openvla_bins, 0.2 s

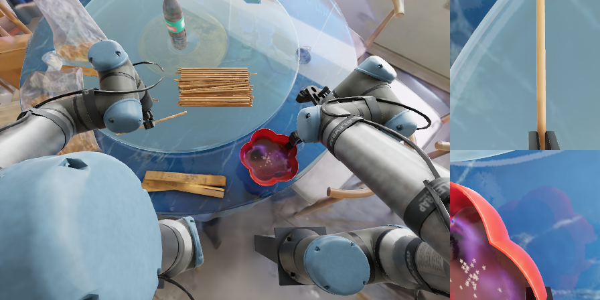R 210 -15 723, -43 51 75, 76 -24 60, 6. L -251 -96 768, -1 34 94, -36 -88 31, 7. Camera 753, 1 -34 -94

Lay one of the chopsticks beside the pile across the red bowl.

129 134 151 128 128 128 0 128 121 109 128 128 128 0
